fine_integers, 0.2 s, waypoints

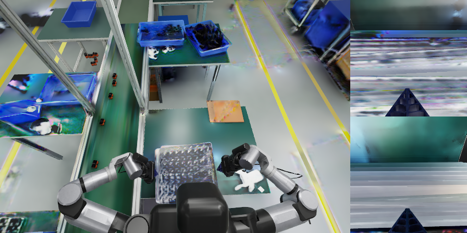R 281 -221 178, 0 30 -95, -100 0 0, 0. L 271 167 177, 1 -30 -95, 100 0 1, 0. Camera 68 48 1243, 50 -1 -87, -4 -100 -1
28101,-22059,17772,-20614,20543,3157,0,27089,16702,17723,20523,20516,-3071,0

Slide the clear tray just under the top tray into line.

28120,-21511,16767,-20387,20459,3382,0,27103,16373,16574,20293,20487,-3394,0
